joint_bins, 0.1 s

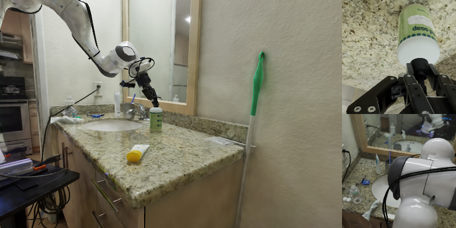R joints -29 16 -7 -115 -38 148 73, 529 -430 145, 10 -49 -86, 98 19 0, 27. Camera -269 -847 228, 91 38 -15, 39 -92 3

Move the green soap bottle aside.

128 126 129 129 131 126 123 1
